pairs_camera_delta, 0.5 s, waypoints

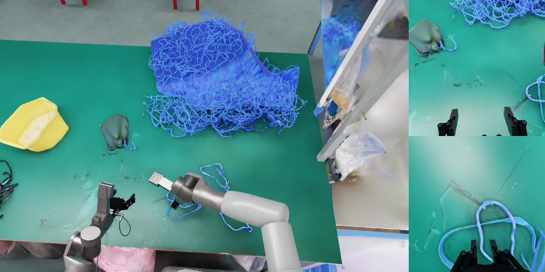R -116 285 1244, -18 39 90, 55 -72 42, 20. L -320 233 1143, 18 -39 90, 97 20 -11, 70. Camera 1261, 1 -50 -87

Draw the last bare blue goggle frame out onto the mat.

R: position x=-3 y=+11 z=+21 rotation rx=-0.1 ry=+0.0 rz=+0.1 grip=-12 | L: position x=+0 y=+0 z=+0
